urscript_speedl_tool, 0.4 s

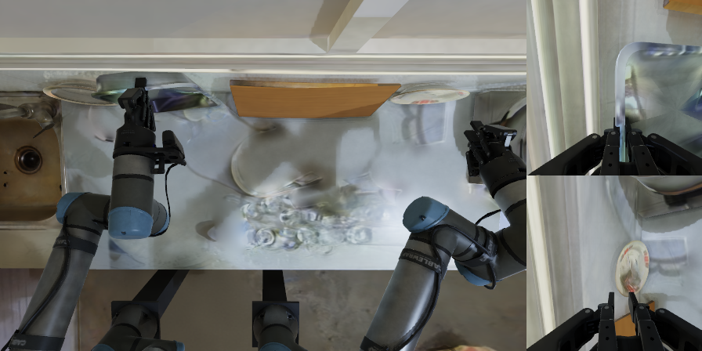R 476 706 34, 0 73 68, 0 68 -73, 24. L -262 680 129, -4 41 91, 3 91 -41, 9. Camera 1007, 0 100 -10, 100 0 0

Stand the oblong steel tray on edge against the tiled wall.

speedl(in_tool([0.000, 0.000, 0.000, 0.00, 0.00, 0.00]), a=5) # right
rq_move(186) # right
speedl(in_tool([0.000, 0.008, 0.003, -0.01, 0.02, 0.01]), a=5) # left
rq_move(254) # left
